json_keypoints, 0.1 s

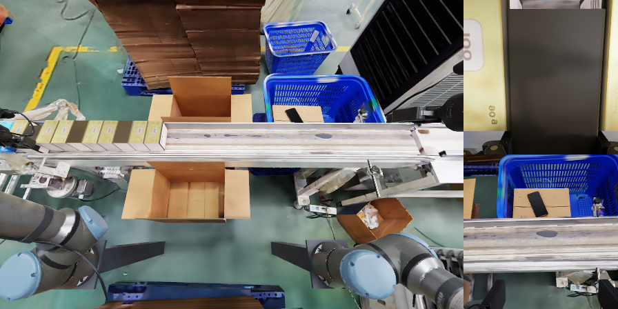R 373 -543 414, 46 -2 -89, -2 -100 1, 88. L 451 793 60, 1 0 -100, 0 -100 0, 68. Camera 102 -91 816, 39 -1 -92, 0 -100 1
{"right": {"points": [318.2, -540.3, 520.8, 374.4, -488.8, 413.6, 371.9, -596.3, 414.6]}, "left": {"points": [450.5, 793.4, 179.6, 451.0, 749.3, 59.7, 451.3, 837.1, 59.6]}}

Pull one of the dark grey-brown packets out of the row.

{"left": {"points": [449.6, 792.5, 186.1, 450.2, 759.7, 66.1, 450.5, 825.0, 66.1]}}
